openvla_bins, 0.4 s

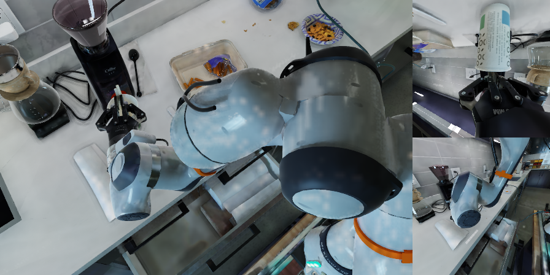R -242 -102 828, -25 -79 55, -97 22 -12, 8. Camera 836, 0 -45 -89

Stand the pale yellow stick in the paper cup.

127 128 129 128 128 128 65
